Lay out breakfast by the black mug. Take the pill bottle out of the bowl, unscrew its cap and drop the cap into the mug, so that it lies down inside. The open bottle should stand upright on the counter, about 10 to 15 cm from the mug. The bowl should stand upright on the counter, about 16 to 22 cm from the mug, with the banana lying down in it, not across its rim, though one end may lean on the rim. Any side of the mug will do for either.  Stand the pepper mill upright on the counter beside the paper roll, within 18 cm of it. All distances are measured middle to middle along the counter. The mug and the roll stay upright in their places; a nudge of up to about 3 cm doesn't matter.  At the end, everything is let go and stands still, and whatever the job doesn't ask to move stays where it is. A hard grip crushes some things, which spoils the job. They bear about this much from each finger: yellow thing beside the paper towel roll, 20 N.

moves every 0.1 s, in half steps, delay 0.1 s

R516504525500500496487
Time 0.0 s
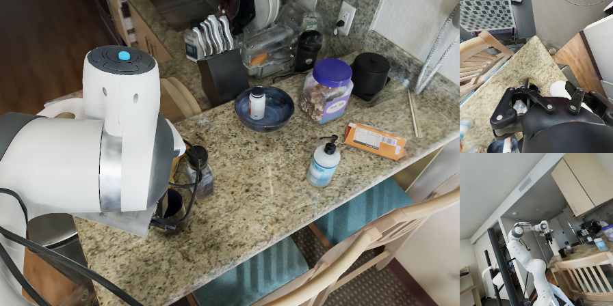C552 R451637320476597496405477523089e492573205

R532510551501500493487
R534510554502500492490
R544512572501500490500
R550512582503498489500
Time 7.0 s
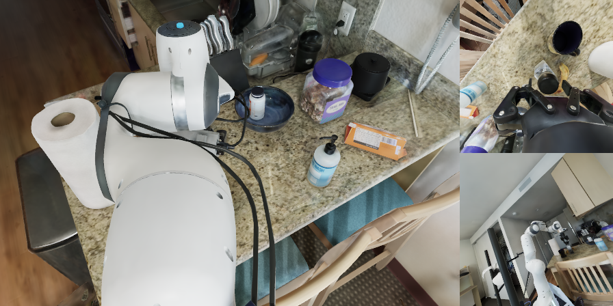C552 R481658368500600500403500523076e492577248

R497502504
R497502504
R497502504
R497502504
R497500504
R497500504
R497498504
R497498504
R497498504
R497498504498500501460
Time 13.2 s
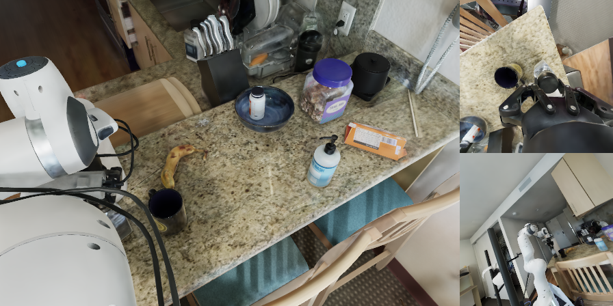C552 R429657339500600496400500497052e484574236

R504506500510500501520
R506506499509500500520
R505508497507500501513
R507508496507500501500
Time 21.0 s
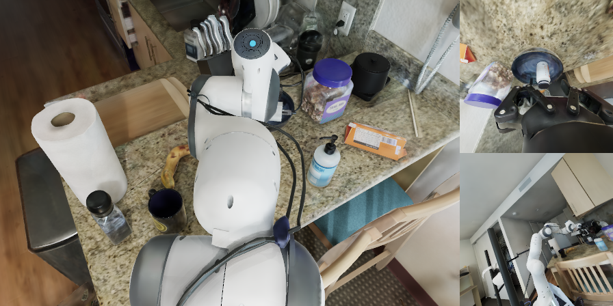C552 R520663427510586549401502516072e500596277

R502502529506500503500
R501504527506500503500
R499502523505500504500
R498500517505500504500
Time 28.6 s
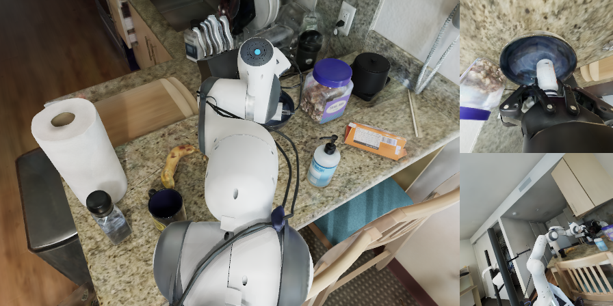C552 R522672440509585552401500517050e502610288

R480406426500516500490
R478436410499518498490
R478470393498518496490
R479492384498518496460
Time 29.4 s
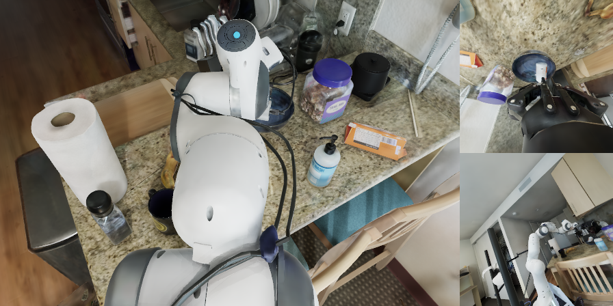C552 R515655421513586549403500525010e496590271

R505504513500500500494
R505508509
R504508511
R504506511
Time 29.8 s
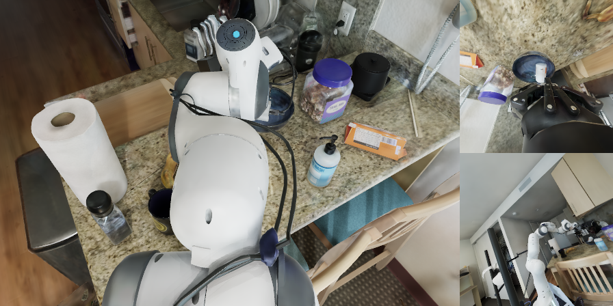C552 R514654420512586549403500525000e496589270

R504506511
R508510510499486494540
R512516505496472489540
R514520501493460483537
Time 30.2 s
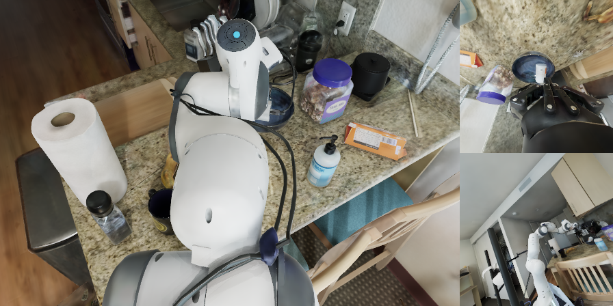C552 R514655420512587549402501521007e497590270

R515520499493454483528
R514520497492452482519
R513520495490450482510
R512520493490450482500
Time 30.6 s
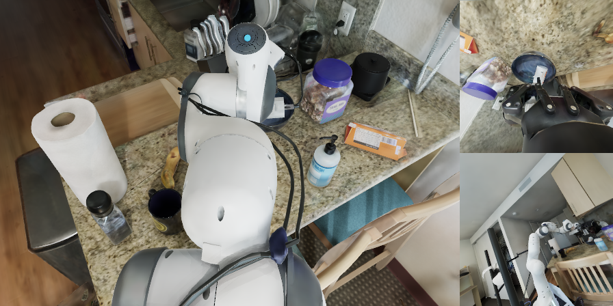C552 R517658420509588547401511498039e499590271

R512520493490450482500
R512518493492450482500
R511518496492450482500
R511520496492450482500
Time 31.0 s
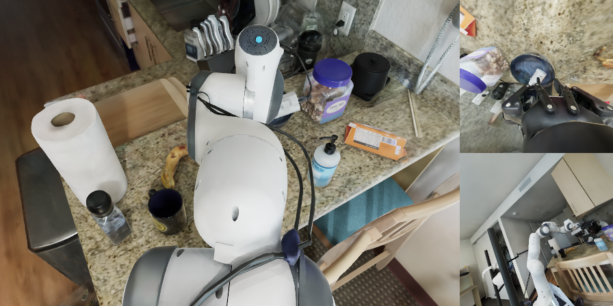C552 R518661418505590544406519472040e501591271

R511520496490450482500
R512520498490450482500
R512520498490452482500
R513518499492452482500
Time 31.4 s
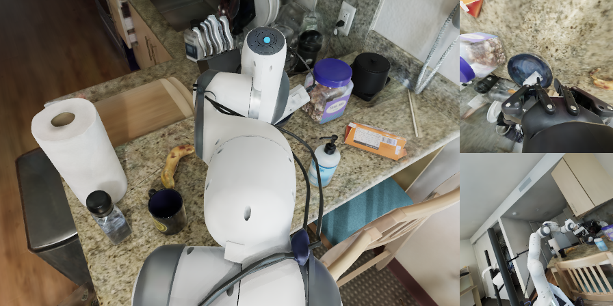C552 R520664416503591540419525448040e503592272

R515520499492450482500
R515520499492450482500
R517520498491450480500
R519520497491450480500
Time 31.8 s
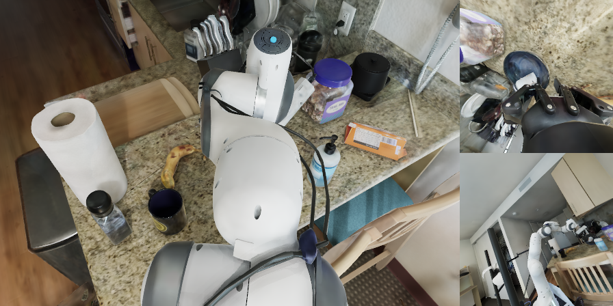C552 R521667414501593536437529428040e505593273

R519520497492452477500
R520518498493454479500
R520518498493456479500
R519514501493464483500
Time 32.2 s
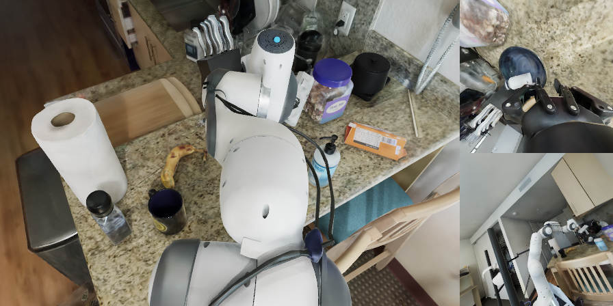C552 R522670413500595532460530413040e507594274

R519514501493466483500
R519514501495466482500
R519512501496470484500
R515510503498480488500
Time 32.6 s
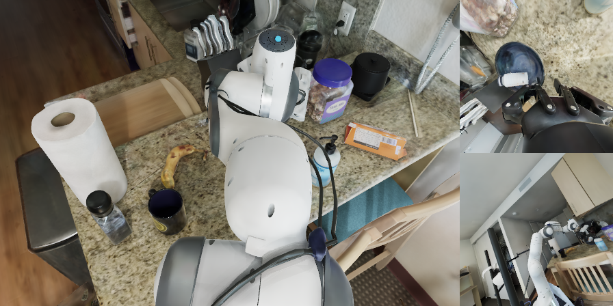C552 R524672412501596529479529406040e508595275

R514504504498490492500
R512502505499496494500
R510500506499498494500
R510500506
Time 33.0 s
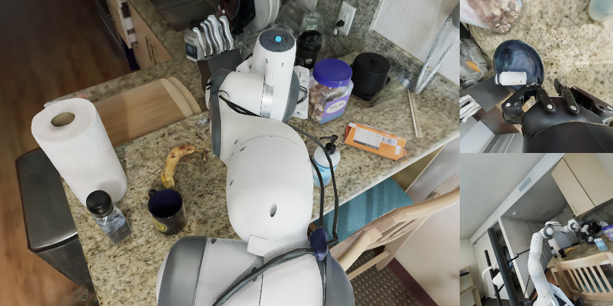C552 R524672412501596528486528405040e508596275

R510502506
R507502505
R505502504
hold
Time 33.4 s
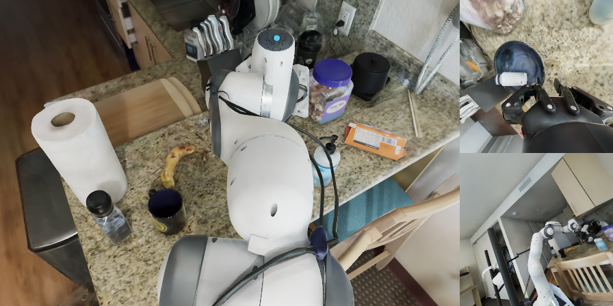C552 R525673412503596528488528405040e508596276

hold
hold
hold
hold
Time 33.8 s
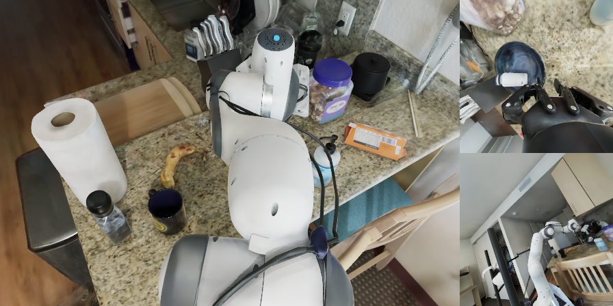C552 R525673413503596528488528405040e508597276

hold
hold
hold
R502518504502502499500
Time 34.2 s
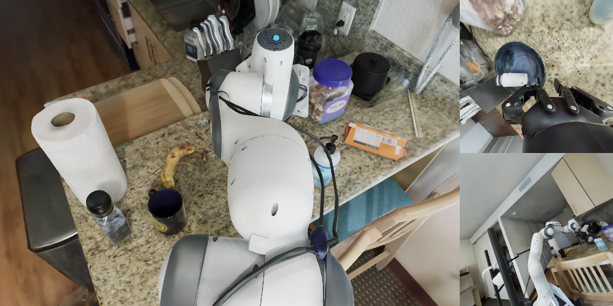C552 R525673413503596528487528405040e508597276

R504532507
R502534508
R502538512
R502534517
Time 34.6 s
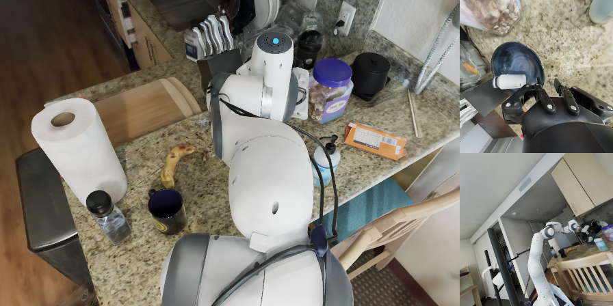C552 R526676412503596526486527405040e509598277

R502530517
R502526517
R502518517506502499500
R502516517506502499500
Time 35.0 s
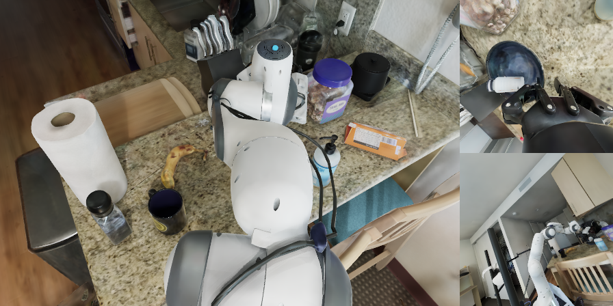C552 R526680413503597526486526404040e509599278

R502516517506500499500
R501518518506500499500
R502520520506500499500
R502514517506500499500
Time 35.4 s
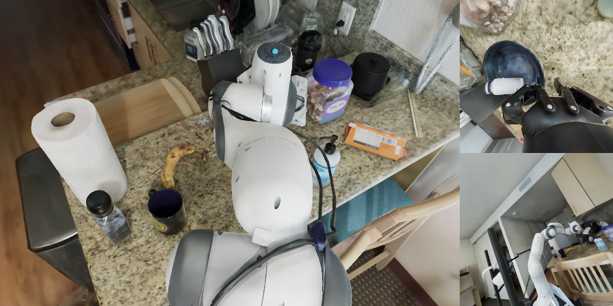C552 R526683413503597526485526405040e510600279

R502508517505500497500
R501502515505500497500
R501500515505500497500
R501500513506500499500
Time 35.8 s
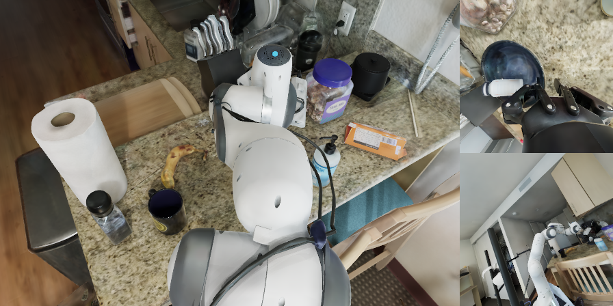C552 R526684414503597526485526405040e510601280

R501500513506500499500
R500502512
R499502507
hold
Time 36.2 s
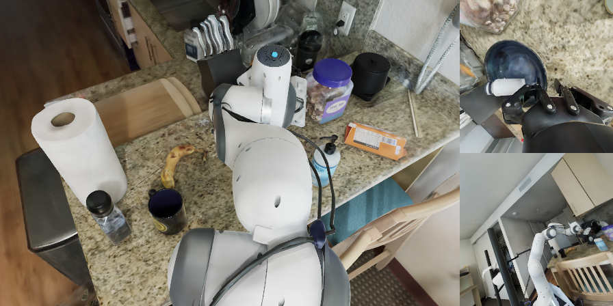C552 R526684415503596528485528405040e510601280

hold
hold
hold
hold
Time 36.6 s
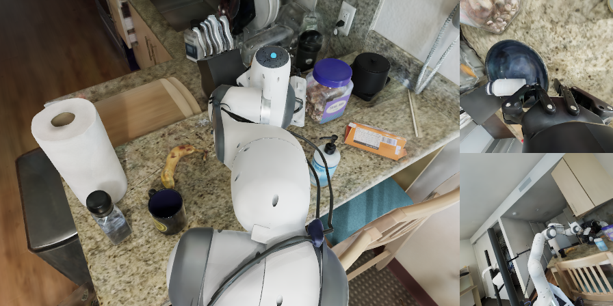C552 R526684416504596529486529405040e509601280

hold
hold
hold
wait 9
R500500496499500498460
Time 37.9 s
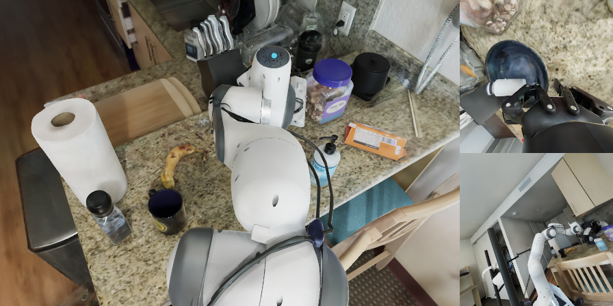C552 R526684416504596529485529405040e509601280

R500500496499500498460
R501500497499500498463
R503500496499500498472
R503500496499500498482
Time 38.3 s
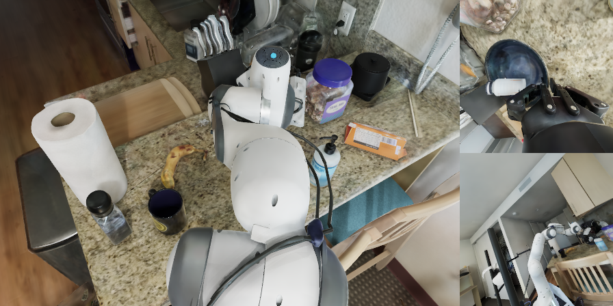C552 R526684416504596529485529405013e509601280

R503500496500500500491
R502496499500500500493
R503496501500500500493
R503494501500500500493
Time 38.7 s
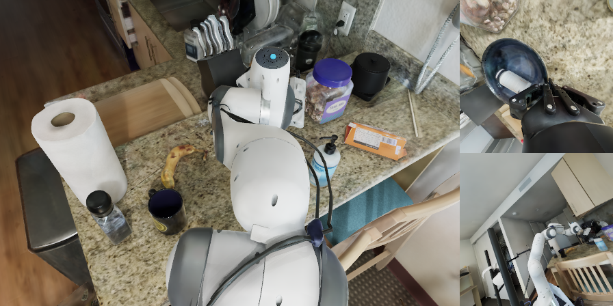C552 R526685415504596528485528405007e509601280

R503494501
R503494501
R503494501
R503494501
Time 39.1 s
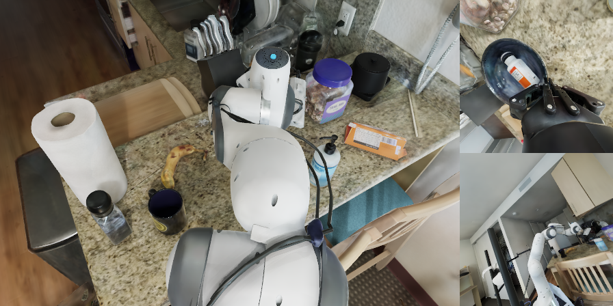C552 R526685415504596528485528405007e509601280

R497480499500506500493
R494464497500512500494
R480458488502528499494
R470454482502540499494
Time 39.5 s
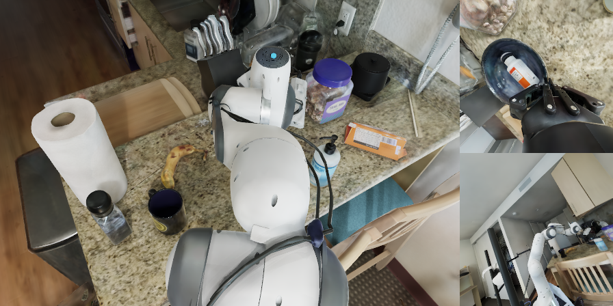C552 R526684415504596527482528406007e509601280

R461458476501550497494
R458464468500554496494
R458468466500556496494
R460472465500556496494
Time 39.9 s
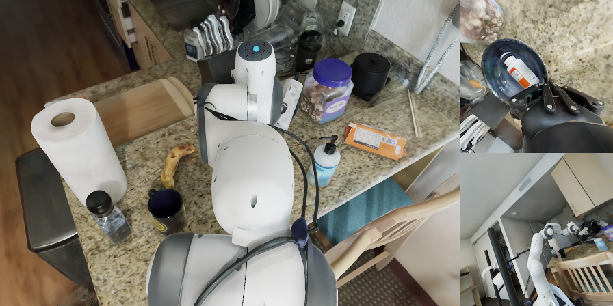C552 R520679412510596526459527413007e504597277

R462474464500556496494
R465474465502556495494
R466474466502556495493
R466474466502556495494
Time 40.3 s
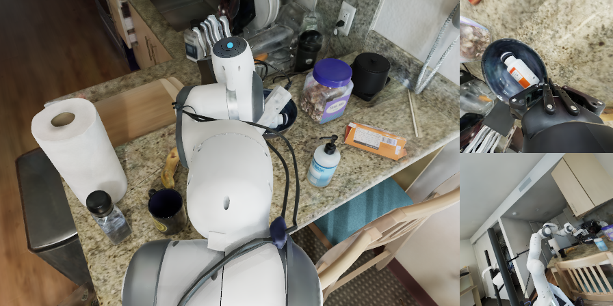C552 R514677407516596521436527428007e499594275

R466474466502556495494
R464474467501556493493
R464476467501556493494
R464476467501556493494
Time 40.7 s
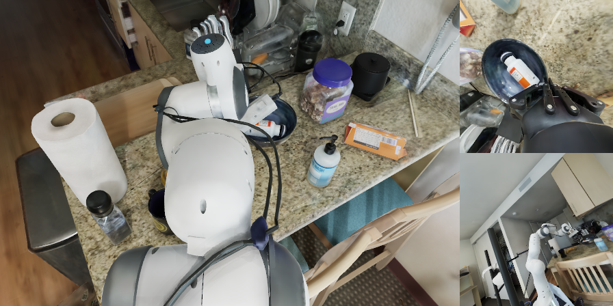C552 R507675402521597515418526450007e494592273

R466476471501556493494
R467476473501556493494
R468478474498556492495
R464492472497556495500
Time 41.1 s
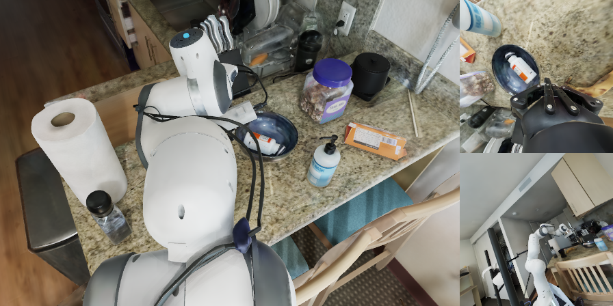C552 R501672397525596509407526476000e491591272

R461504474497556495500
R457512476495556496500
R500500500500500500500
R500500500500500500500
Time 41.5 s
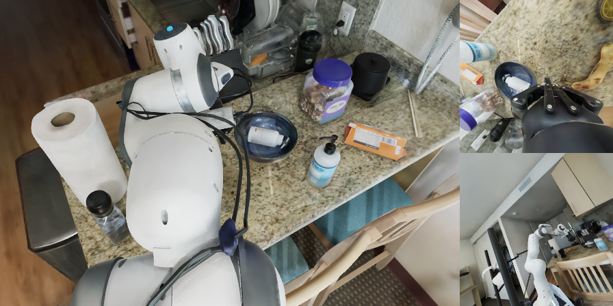C552 R496669392527596502404527501000e488591271

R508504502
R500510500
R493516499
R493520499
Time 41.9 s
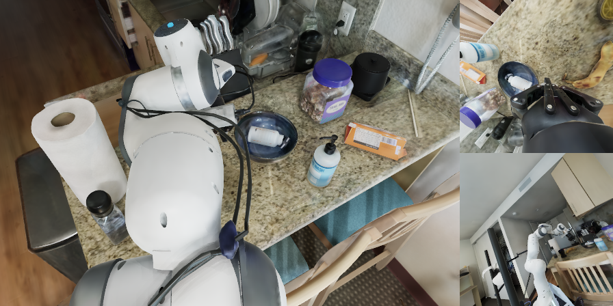C552 R498667392527596503404527501000e488590270

R493520499
R503522494497482499540
R515524490497466499540
R526522488497452499537
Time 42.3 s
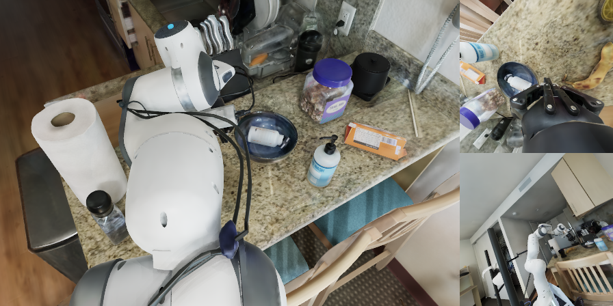C552 R498669392527596503404527498007e489590270

R537516484499444498528
R540512481499440498520
R539510479499440498511
R538510477498438496500
